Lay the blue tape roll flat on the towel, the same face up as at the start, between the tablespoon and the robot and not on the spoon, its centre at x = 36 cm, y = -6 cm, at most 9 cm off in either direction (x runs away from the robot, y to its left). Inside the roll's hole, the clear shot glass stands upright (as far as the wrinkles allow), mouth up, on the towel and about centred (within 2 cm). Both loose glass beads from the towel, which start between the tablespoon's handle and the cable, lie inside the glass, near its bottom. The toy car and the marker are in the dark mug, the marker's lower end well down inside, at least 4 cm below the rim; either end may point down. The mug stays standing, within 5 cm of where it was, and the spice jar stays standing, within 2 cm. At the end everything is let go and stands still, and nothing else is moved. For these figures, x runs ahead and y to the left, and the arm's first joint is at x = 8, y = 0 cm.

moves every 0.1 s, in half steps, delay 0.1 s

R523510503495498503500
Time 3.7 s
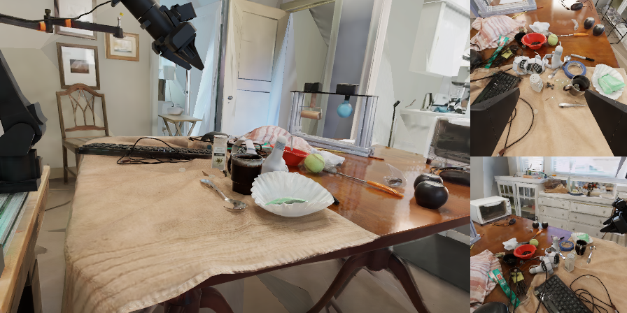C513 R475488426564568535546502411086

R546520503490498506500
R569544503486494511500
R582562504484492512500
R590580506483488515478
R590584506483486515478
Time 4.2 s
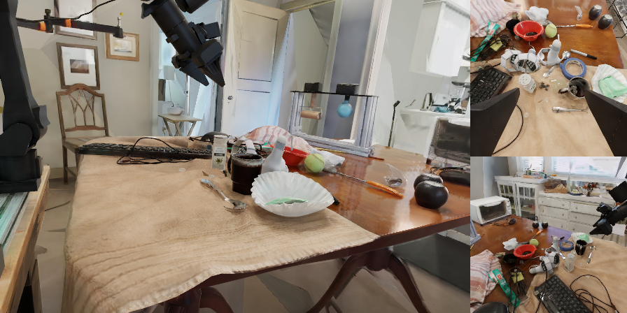C513 R489499427556577531550498414080

R587586506484484516470
R587588506486482515488
R589588507486482515477
R587588506487482517500
R585578505490482515493
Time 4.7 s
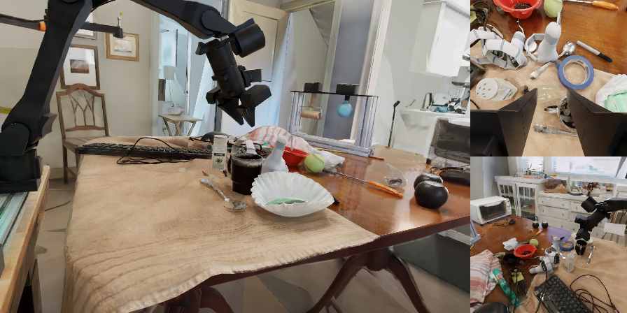C513 R511522428540587528563496422031

R582570504492482514506
R565550503495486510500
R548532502496490509500
R524516502499496505500
R509504499
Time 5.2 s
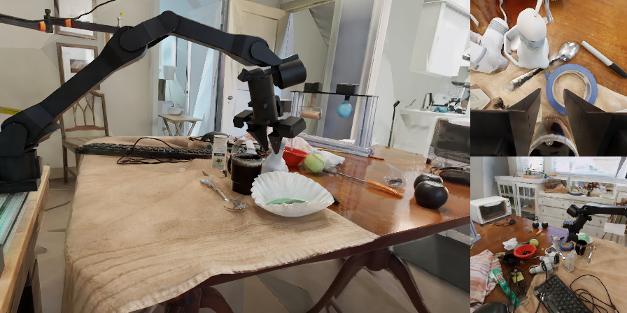C513 R526536429526592528572501431029

hold
hold
hold
hold
R499528503498498501500
R499556505498496504500
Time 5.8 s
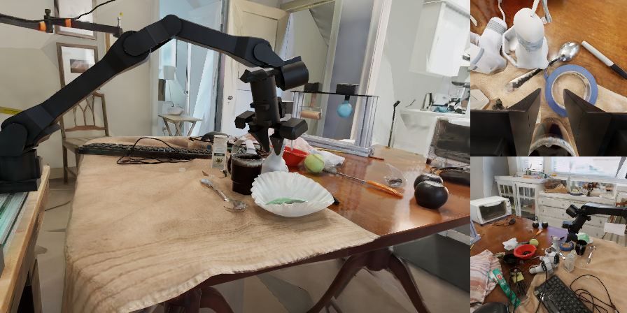C513 R527537429526592528572501431029

R498570508497496507500
R500570507497498507500
R502560508
R503552505
R503528501
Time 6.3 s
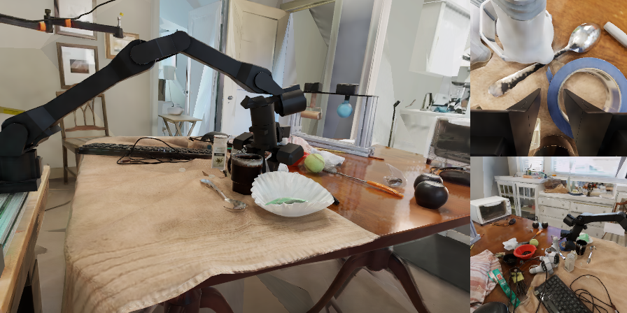C513 R526553430522594527574503432029

R502506499
R502498499499500498490
R500500500499500498490
R502498499500500500484
R502498499500500500487
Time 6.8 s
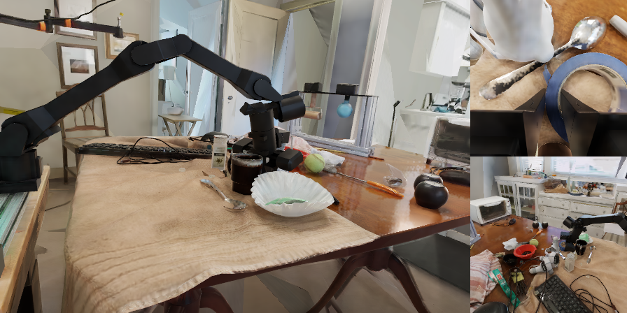C513 R526555430522594527574502432016

R500500500500500500488
R498500501500500500489
R500500500500500500494
R500498500500500500494
R502500499500500500494
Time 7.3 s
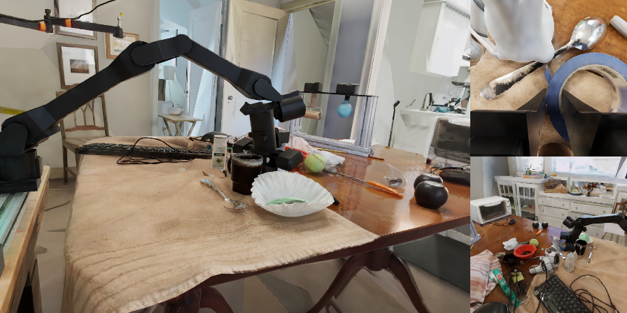C513 R526555431522594527574502432014

hold
hold
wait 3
R498474501
R498448501
R491412508501498497490
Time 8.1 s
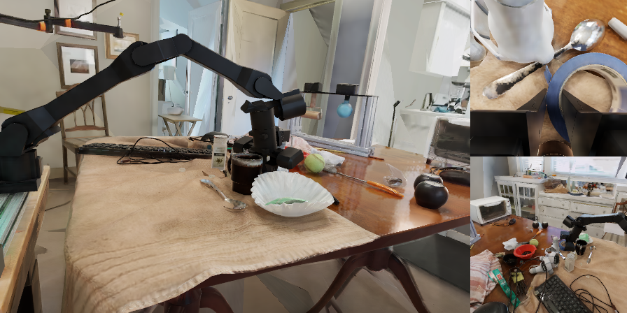C513 R526553431521594527574502432014

R483392510501496495490
R468380512502494492490
R462378511504496491490
R452386506504496491490
R444390504504496491490
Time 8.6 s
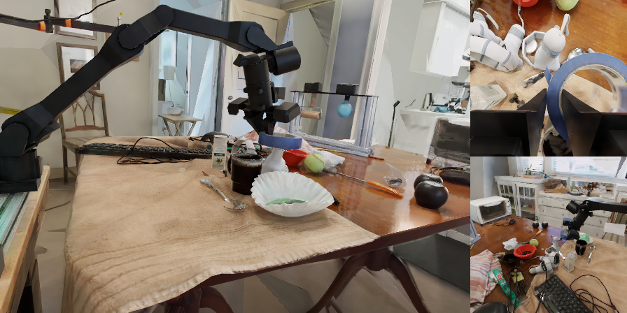C513 R520525433526592529576500435014

R428398501501498497490
R416408497499500505490
R401428487496500512490
R391442482494500513490
R386472473495502508490
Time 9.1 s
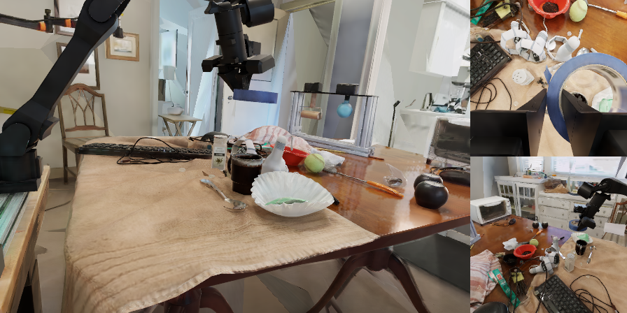C513 R501501433523593529577501436014

R383496468
R391532466
R397550464502504499490
R412576462502506499490
R423588462501508497490
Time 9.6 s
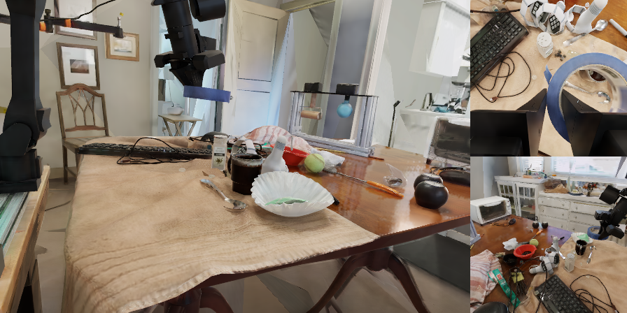C513 R473505425522594528576502435014

R439602464499510498490
R452608466502512499490
R465610470502512499490
R476606472501514497490
R486584480500512500490
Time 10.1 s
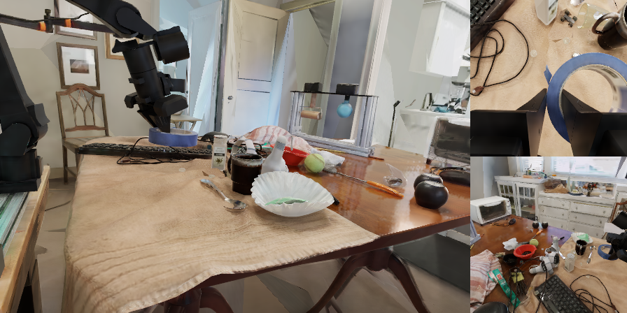C513 R459531416526593526569501428014

R492562484500508500490
R498530492
R498512497
hold
hold
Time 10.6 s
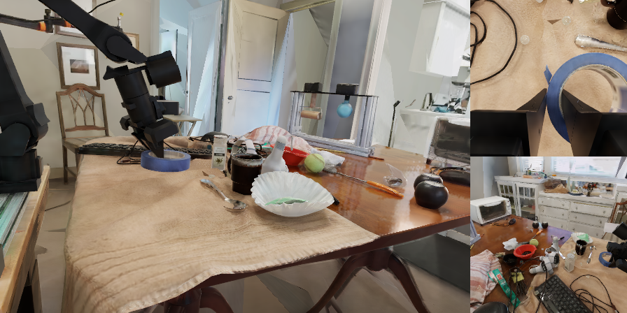C513 R457541413527593525565501424014

hold
R501516502
R502532503502500499490
R501542502
R503538501502502499490
R500532500
R502524499
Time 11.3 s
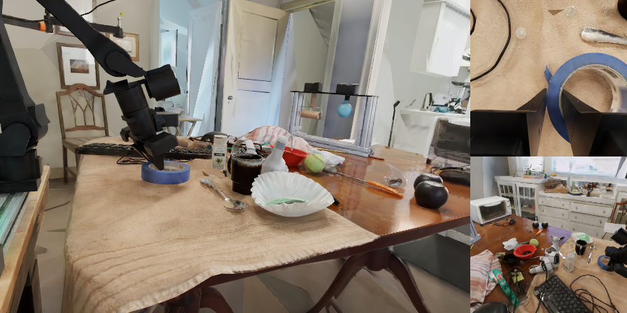C513 R457549414528593525566501425014

R502514499500502500519
R500504500501500497519
R500502500500500500517
hold
hold
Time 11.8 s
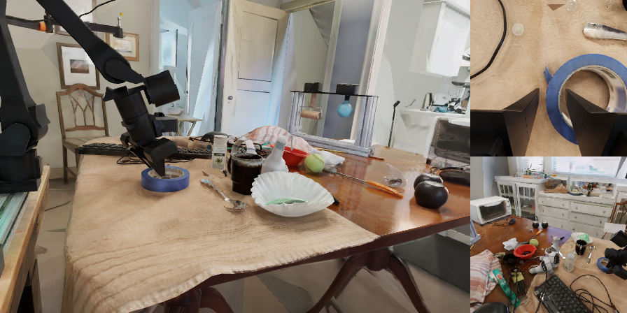C513 R457551414529592526565501424033

hold
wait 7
R500474500
R498446501
R515442510506520499500
R531454516509538499500
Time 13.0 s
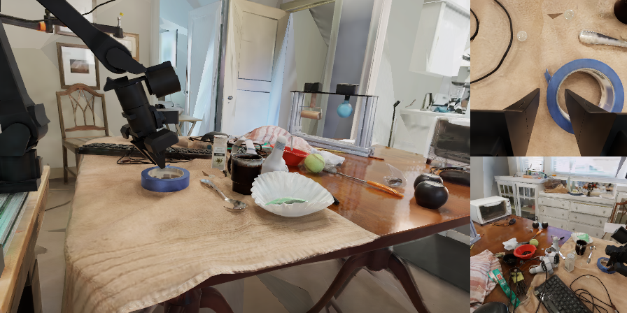C513 R458545414528592526564502423032

R551470527518560499500
R563480535523572500500
R574488542533586501500
R582488547538594498500
R583492548546594495493
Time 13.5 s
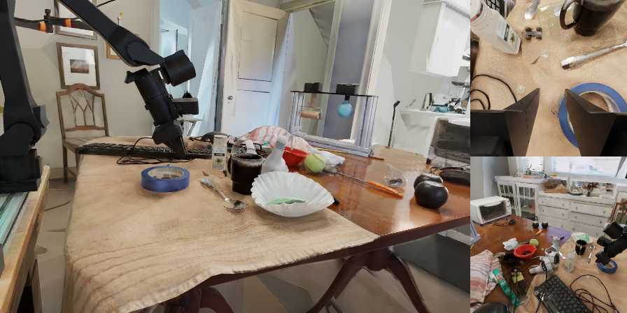C513 R473539423543588520510517402032

R581492545550594493493
R578492544553590491500
R578494544557588489500
R570496539555578490500
R563496535553568491500
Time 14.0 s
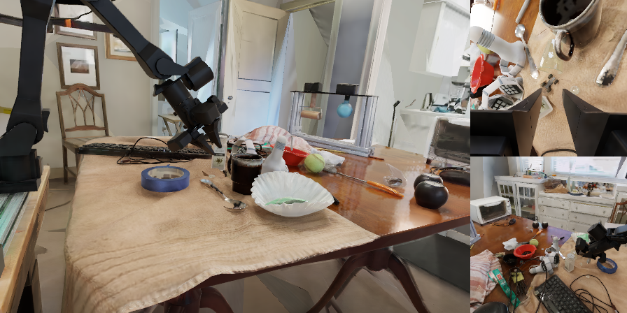C513 R493538434562577512444555439026

R549498527544554492500
R539498523537544492500
R528498516527532495500
R521500511519522496500
R510500505511510498500
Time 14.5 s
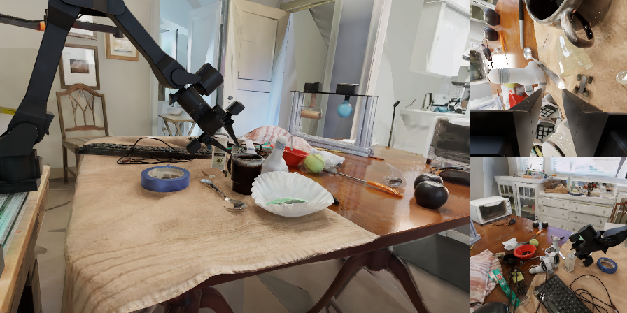C513 R504538439571570508432571485025

R504500502
hold
hold
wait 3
R502520496498502501500
R504540495
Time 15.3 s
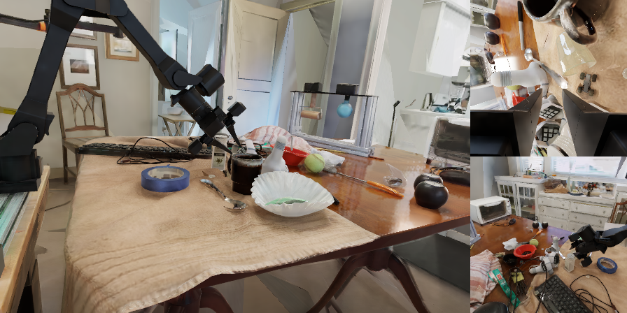C513 R505539440572569507432572489025

R509546488
R511542484500502500500
R514528480
R514518480
R508508486
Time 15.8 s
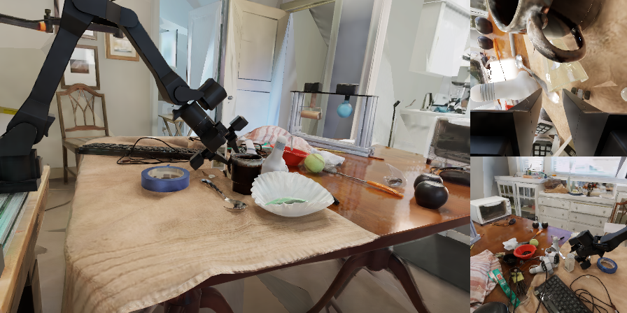C513 R507547436572569506431572490025

R503506493
R500502500498500501494
R499500503500500500494
R499500503500500500489
R500502500500500500491
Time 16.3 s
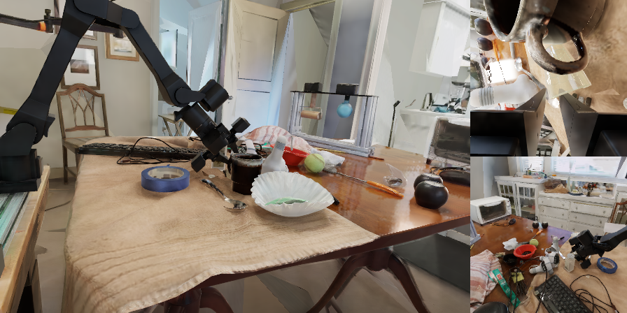C513 R508548435572569506431572490015

R500502500500500500493
R499502498500500500495
R498502501498500501495
R500500500498500501495
R500500500500500500504
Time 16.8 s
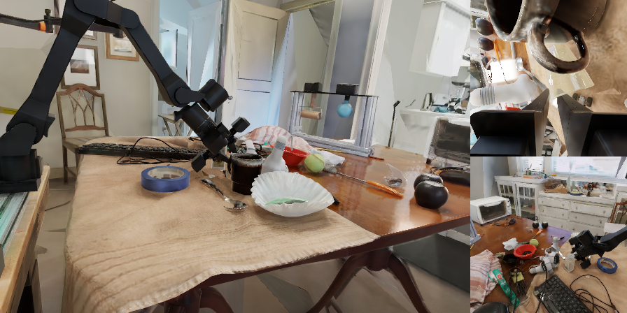C513 R508548435572569506432572490008

hold
hold
hold
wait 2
R514482508
R530464515
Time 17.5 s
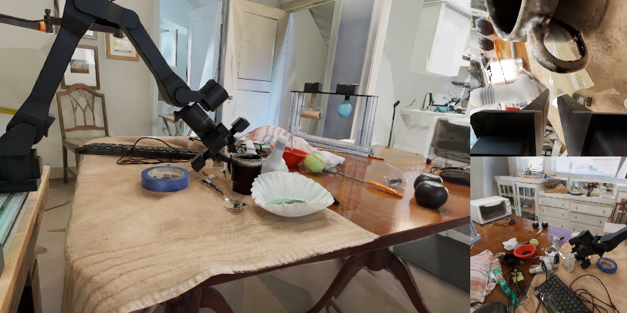C513 R508548435572569505432572490007

R523444519511502503500
R509428518523504503500
R476416507539510507504
R452406498550514510500
R426414477558520514500
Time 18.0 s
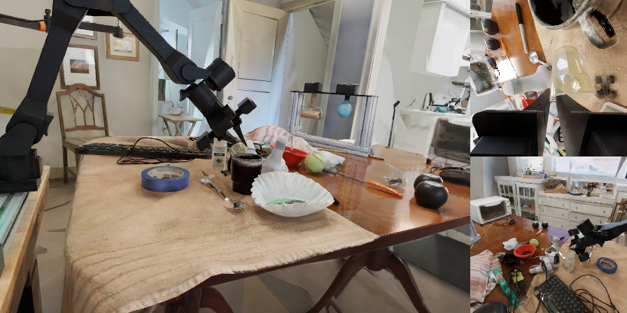C513 R509533438569570514428569506005

R409428461560524518500
R401460440561530519500
R401482429559532520500
R407506419559538520500
R411518414558542519500
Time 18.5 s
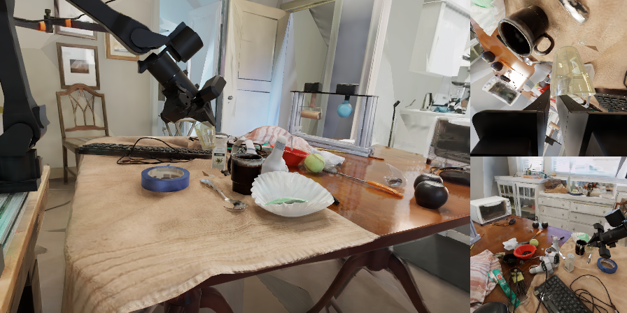C513 R486521424565569532428541556005

R424530413555544518500
R438534416553546515500
R459532429544542511500
R476528437535536507500
R490516457525526503500
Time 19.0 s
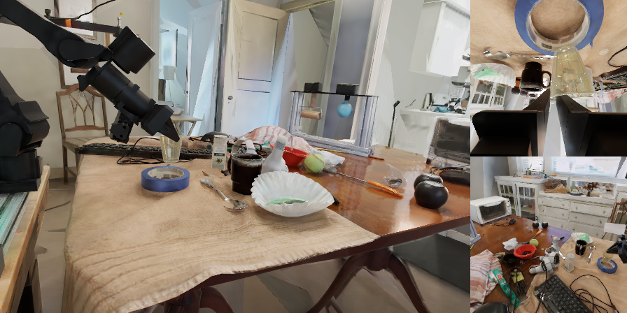C513 R470529404569563535455501589005

R497512467518520503500
R499502487510510501500
R500498496
R501496502
hold
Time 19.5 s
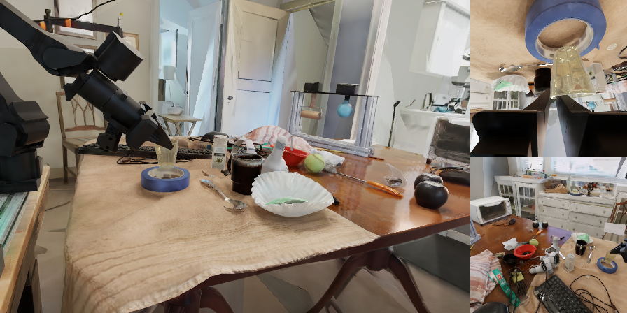C513 R468531399572561533466490593005

hold
R503518501496500500500
R505540504490500503500
R502556503493500504500
R501556502
R501540502
R503526501
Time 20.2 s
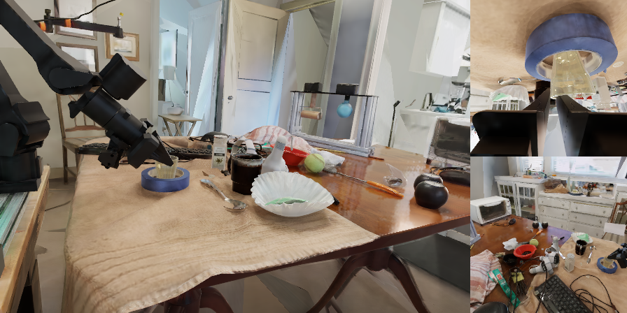C513 R468541399570564530466493594005

R502514499
R500504500
R497502499498500501517
R497504499498500501518
R499504498498500501513
